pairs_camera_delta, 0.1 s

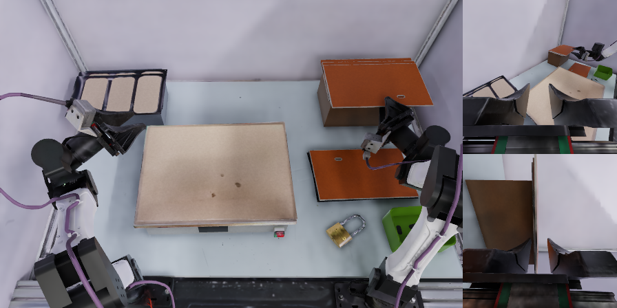R 437 -137 986, -51 -73 46, -2 -52 -85, 37. L -226 -79 796, 72 -65 24, 69 61 -40, 42. Camera 937, -2 -54 -84

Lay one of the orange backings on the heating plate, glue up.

R: position x=-1 y=+4 z=+5 rotation rx=-1.4 ry=+0.0 rz=+0.0 grip=+1 | L: position x=+0 y=+0 z=+0 rotation rx=+0.1 ry=+0.0 rz=+0.1 grip=-1
